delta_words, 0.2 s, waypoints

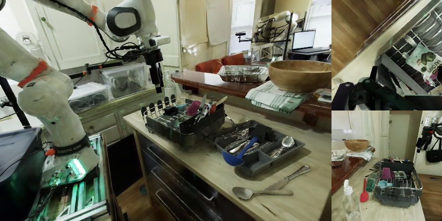R -44 216 657, 11 99 -6, 6 5 100, 84. Camera 515, -4 43 90, 99 10 0

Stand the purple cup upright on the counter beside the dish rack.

R right 56 down 9 away 77 tipaway 3 cw 6 tipright 5
